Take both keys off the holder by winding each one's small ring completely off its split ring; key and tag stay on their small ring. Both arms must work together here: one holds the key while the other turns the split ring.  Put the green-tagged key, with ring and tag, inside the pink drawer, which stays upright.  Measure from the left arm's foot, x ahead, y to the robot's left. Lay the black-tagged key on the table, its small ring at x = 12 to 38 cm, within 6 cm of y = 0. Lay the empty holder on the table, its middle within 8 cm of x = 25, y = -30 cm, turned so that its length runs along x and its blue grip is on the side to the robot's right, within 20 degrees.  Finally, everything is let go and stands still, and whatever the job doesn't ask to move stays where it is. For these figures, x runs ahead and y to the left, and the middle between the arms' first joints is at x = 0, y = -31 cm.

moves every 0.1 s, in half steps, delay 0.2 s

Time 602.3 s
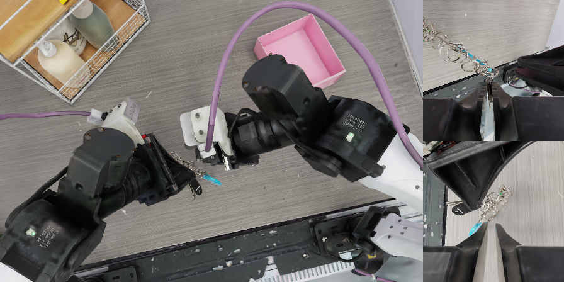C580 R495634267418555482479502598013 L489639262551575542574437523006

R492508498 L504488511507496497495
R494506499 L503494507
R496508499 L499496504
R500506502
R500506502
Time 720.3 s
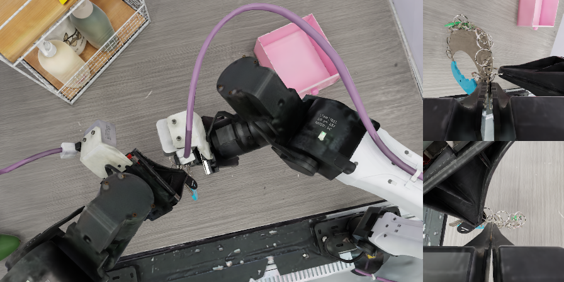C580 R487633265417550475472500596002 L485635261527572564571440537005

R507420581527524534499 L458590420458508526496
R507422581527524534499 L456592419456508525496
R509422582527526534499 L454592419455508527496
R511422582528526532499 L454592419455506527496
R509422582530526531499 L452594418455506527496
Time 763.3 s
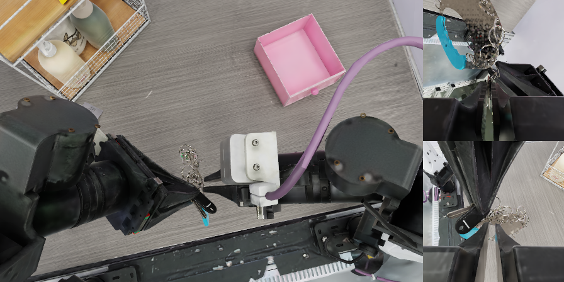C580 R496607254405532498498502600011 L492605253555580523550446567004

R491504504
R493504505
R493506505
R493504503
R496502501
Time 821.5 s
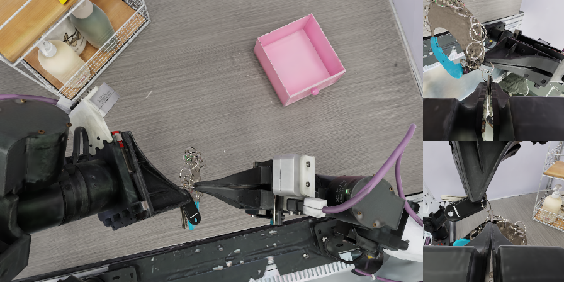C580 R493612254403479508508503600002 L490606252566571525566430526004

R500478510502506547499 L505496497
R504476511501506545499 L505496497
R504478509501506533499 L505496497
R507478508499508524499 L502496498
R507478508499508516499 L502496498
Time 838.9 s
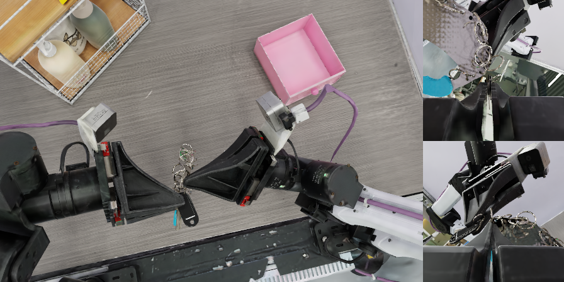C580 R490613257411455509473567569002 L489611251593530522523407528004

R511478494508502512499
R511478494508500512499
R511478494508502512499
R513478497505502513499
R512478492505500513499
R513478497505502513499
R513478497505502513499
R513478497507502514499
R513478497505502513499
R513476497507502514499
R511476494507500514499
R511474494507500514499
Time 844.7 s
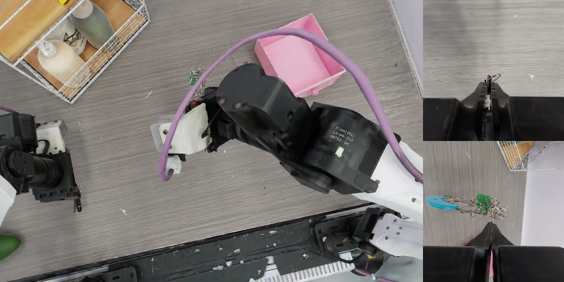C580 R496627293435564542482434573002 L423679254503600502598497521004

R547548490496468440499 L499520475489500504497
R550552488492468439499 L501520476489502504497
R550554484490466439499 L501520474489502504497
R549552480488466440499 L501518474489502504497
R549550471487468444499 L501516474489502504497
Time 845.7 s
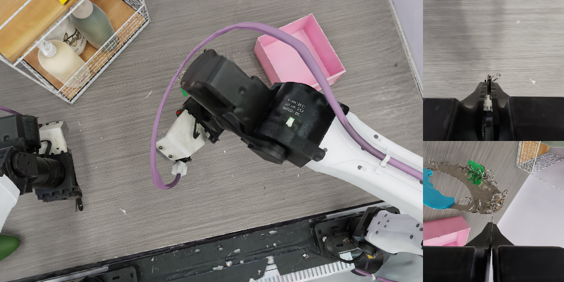C580 R495635300453580538439440551002 L423681254502600502598497522004

R553532464482486461499 L499504484493500503497
R553526462480492467499 L500500492
R553522460480494471499 L499500494
R553522460480496471499
R553522460479498473499
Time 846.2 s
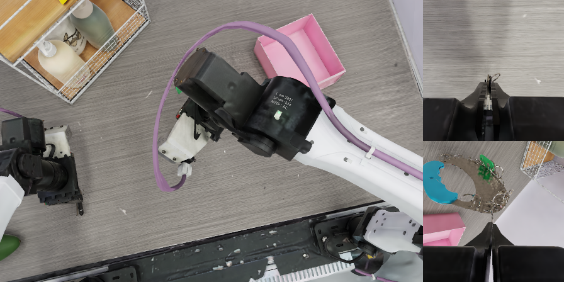C580 R495638301457583535430444545002 L423683251500600499598500521004

R553522462479498473499
R551530464481498474499
R551534464481498474499
R546536467483500476499
R539532469484500478499
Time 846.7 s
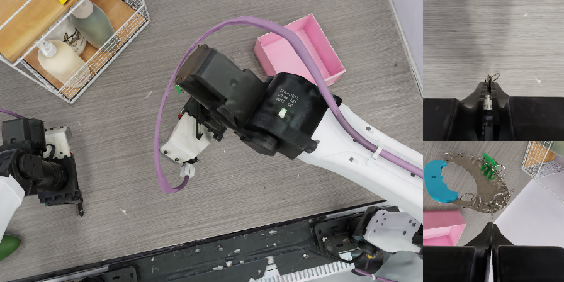C580 R496636300459584534429447546002 L423683251500600498598500521004

R534526474487500483499
R528520481489500485499
R521516486492500490499
R514510491495500493499
R507506495
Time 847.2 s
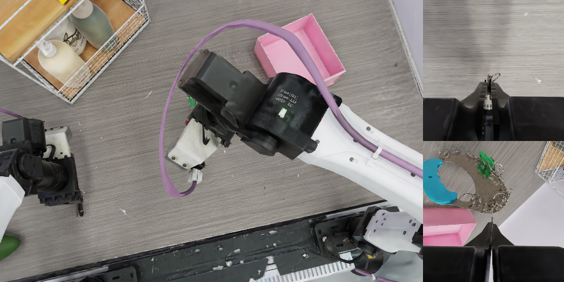C580 R501639297465589529425455548002 L423683251500600498598500521004

R502504498
hold
hold
hold
hold
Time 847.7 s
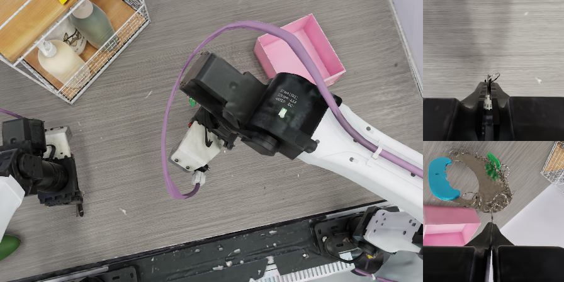C580 R502640296467590528424457548002 L423683251500600498598500521004

hold
hold
hold
hold
hold
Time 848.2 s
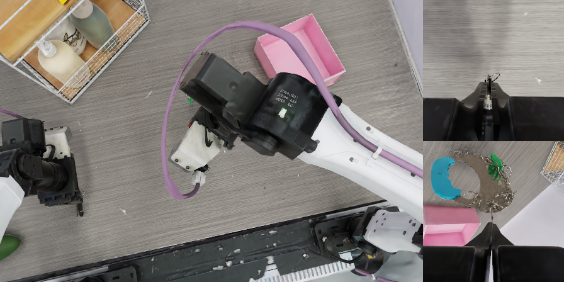C580 R502640296467590528424457548002 L423683251500600498598500521004

hold
hold
hold
hold
hold
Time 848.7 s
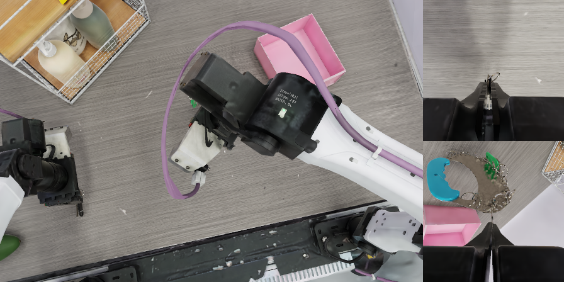C580 R502640296467590527424457549002 L423683251500600498598500521004

hold
hold
hold
hold
hold
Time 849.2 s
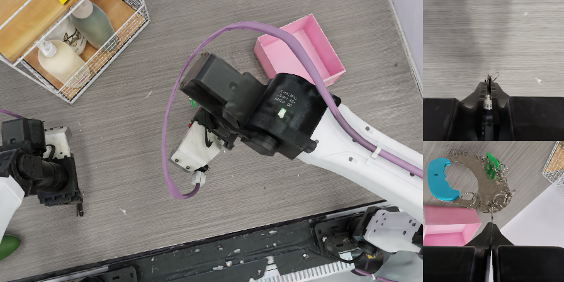C580 R502641296467590527424457549002 L423683251500600498598500521004

hold
hold
hold
hold
hold
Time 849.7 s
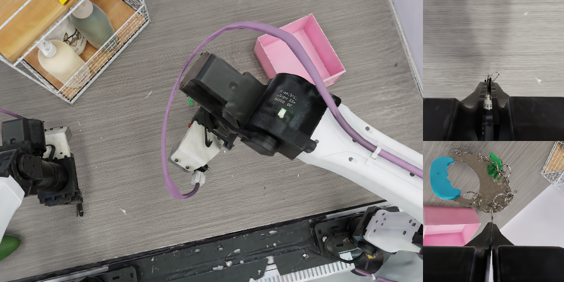C580 R502640296467590528424457548002 L423683251500600498598500521004

hold
hold
hold
hold
hold
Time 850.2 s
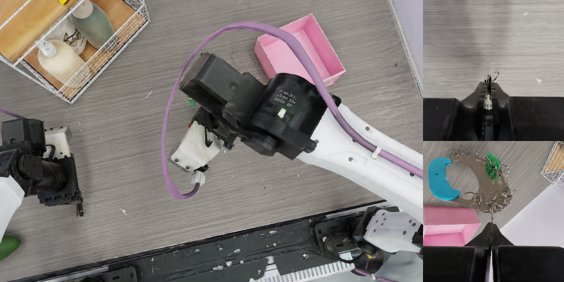C580 R502640296467590528424457548002 L423683251500600498598500521004

hold
hold
hold
hold
hold
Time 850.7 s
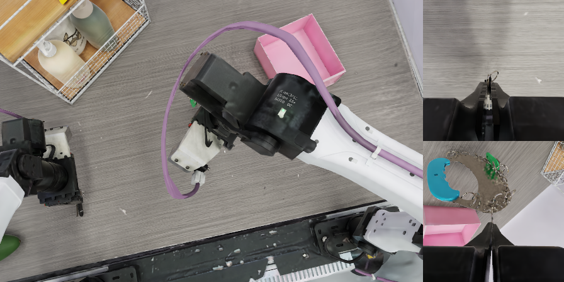C580 R502640296467590528424457548002 L423683251500600498598500521004

hold
hold
hold
hold
hold
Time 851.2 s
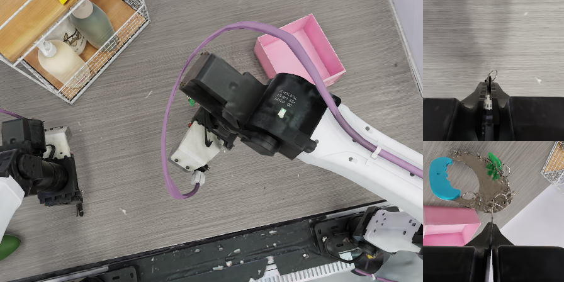C580 R502640296467590528424457548002 L423683251500600498598500521004

hold
hold
hold
hold
hold
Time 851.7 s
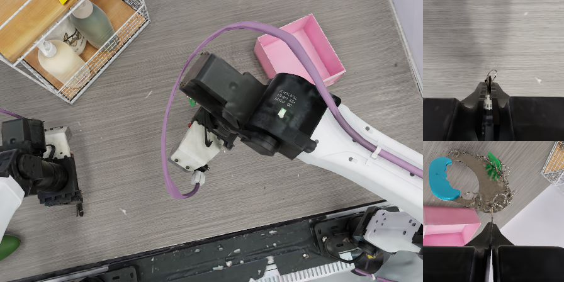C580 R502640296467590528424457548002 L423683251500600498598500521004

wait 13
R498508498 L500504502
R495516495498500498499 L500508502
R493522494 L500512502
R489522496498500500499 L500516502
R485526495 L500516502
R483526494498498500499 L499516504
R481524492 L499516506
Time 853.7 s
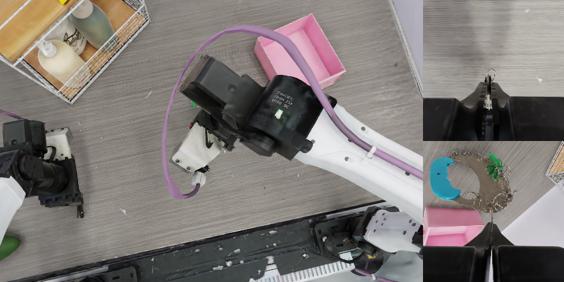C580 R502643296468591527424459550002 L423683250500600497598500521004

R479524492496496497499 L499516506
R478524489 L499518506
R478526489 L499518506
R484524488 L499516504
R488524489497496495499 L499514504
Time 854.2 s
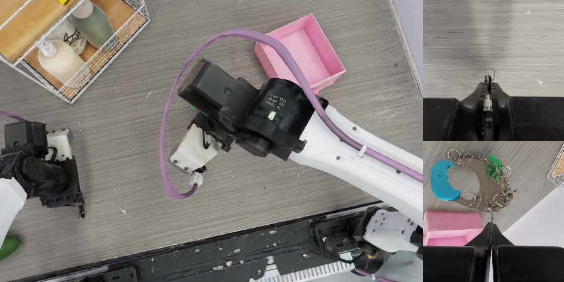C580 R501645296468591527424459550002 L423685250500600498598500521004

R492522490497498495499 L499514504
R494522491497498495499 L499512504
R494520491497498495499 L499512504
R494522491495496495499 L500510502
R496520491495498495499 L500506502
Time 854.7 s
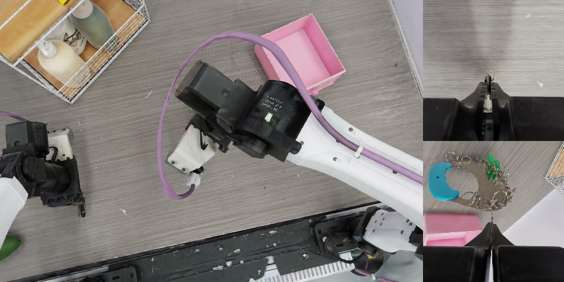C580 R500646296467591527424458550002 L423686250500600498598500521004

R499520494495498493499
R506518493495500493499
R509518494495500493499
R511518494494500491499
R504520480490498488499 L500500498498500500523
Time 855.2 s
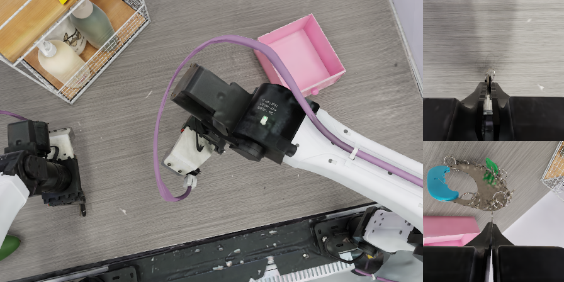C580 R498646295466590527424457548002 L423687251500600498598500521004

R498522469489498485499 L500500498498500500523
R491526455485496483499 L500500498500500500519
R493528445481498482499
R500532441480500477499
R503534439479500475499
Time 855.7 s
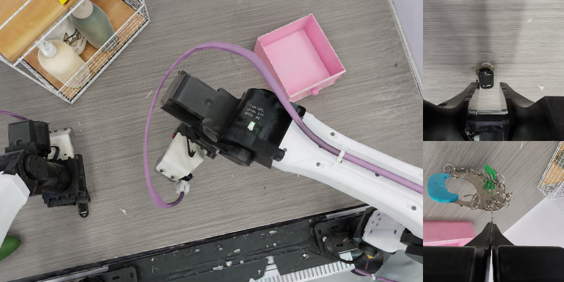C580 R493647292466591525422458547002 L423687250500600497598500521025

R496526440482500478499 L500488500
R477504442486498487499 L500478500
R468494446489498492499 L500458502
R466496448491498494499 L499440506
R467504452491498492499 L498424510
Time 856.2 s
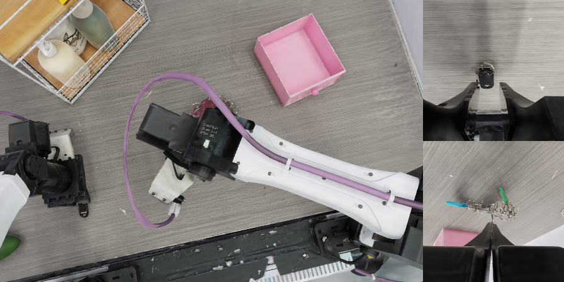C580 R493658282482598513416478549002 L423687250500600497598500521025

R471512453491498492499 L498418512
R470516457491496492499 L501426506511508496500
R472518457491496492499 L504434503518518492500
R471520461491496492499 L505440505527526489500
R473522464492496490499 L506440511532530486500
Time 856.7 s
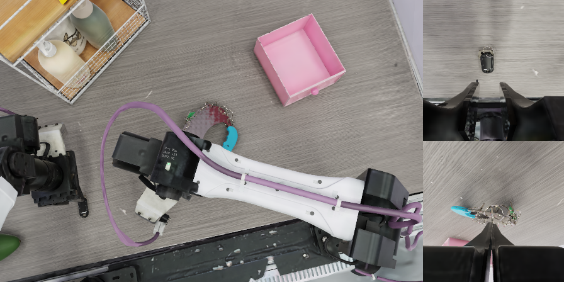C580 R487666272493600507413491548002 L423677251500600499598500520025

R474522468493496494499 L509444516534532485500
R478522471495496497499 L513450517534534483500
R483518476 L516452522534536483500
R480516479497498504499 L517452524536538483500
R481518484499498506499 L519452526538538484500
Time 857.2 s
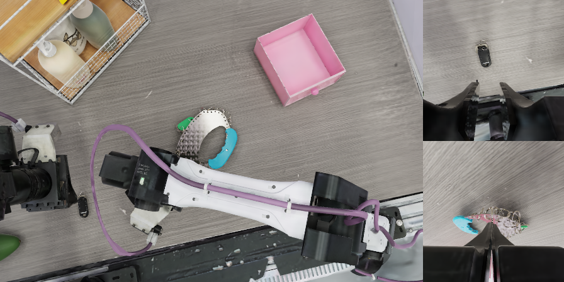C580 R484676266502600503411501546002 L423669251507599514599492507025

R482524486499496506499 L520452529538538484500
R484526486499496506499 L524452534540538484500
R484522490499496506499 L525452538540538484500
R483510492498496508499 L519460535533530487500
R485504495498498508499 L517460536533528489500
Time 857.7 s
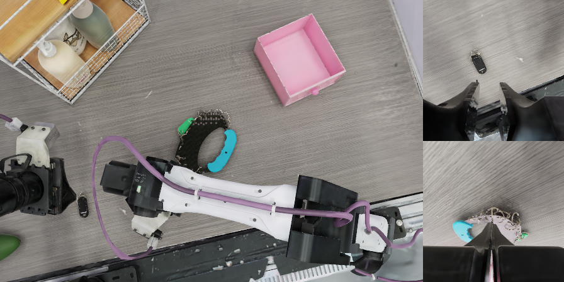C580 R484682263505600502411503545002 L426663254520594528598483488025

R487500495498498508499 L516460538535526489500
R487500495499496506499 L516458540537524489500
R489498496499496506499 L513460537532520492500
R489498494499496506499 L511462537530518494500
R489496494499496506499 L513464535530518494500
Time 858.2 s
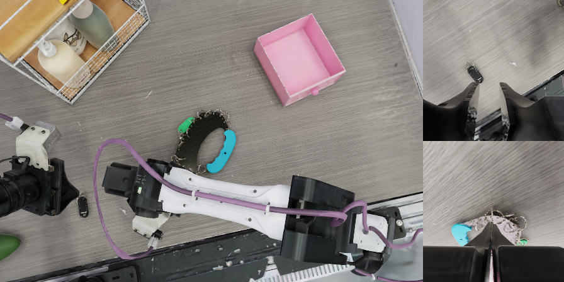C580 R483686263504600502411503545002 L428660256531588535594478472025

R489496494499496506499 L513464537530518492500
R491496496499496506499 L512462539533520491500
R491496496499496506499 L509464535528516494500
R491494496499496506499 L508468530526514495500
R491494496 L505470526521510498500
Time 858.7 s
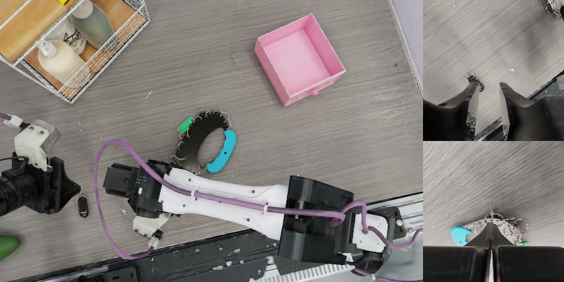C580 R483687263504600502411502545002 L430658259538583541590477463025

R491494496 L503472523519508498500
R491494496 L504474521517506497500
R491494496 L504474521517506497500
R491494496 L502474519515504499500
R491494496 L501478516512504501500
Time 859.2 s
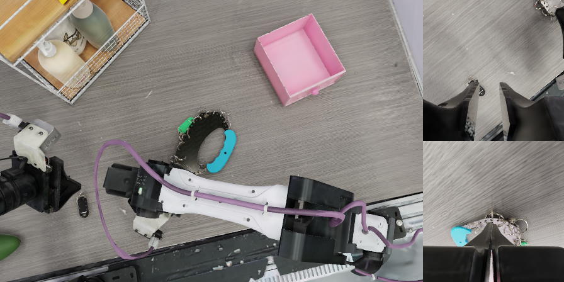C580 R483687263504600502411502545002 L431657260541581543588477459025

R491494496 L498486512508502502500
R491494496 L499496504
R491494496
R491494496
R491494496
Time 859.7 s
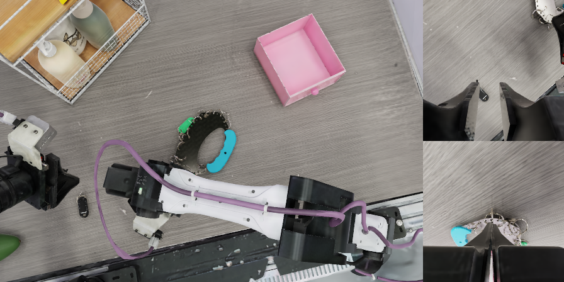C580 R483687263504600502411502545002 L431654263542578547587480456025

R491494496
R491494496
R491494496
R491494496
R491494496
R491494496
R491490496499498504540
R491486496499498504540
R496468497499498504540
R504452501499498504514
R515438507499500504510
R524422511
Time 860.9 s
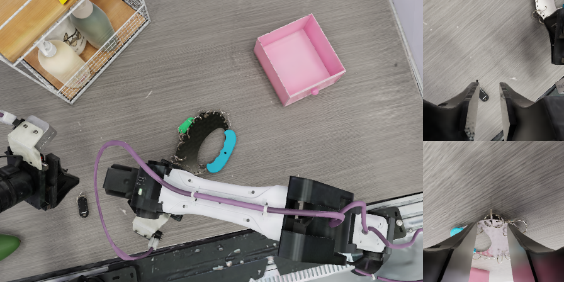C580 R483687263503600502410502544045 L431654263542578547587480455025

R546418524499502506500
R568420537499504506500
R586434547
R589446554
R576456547501500504500
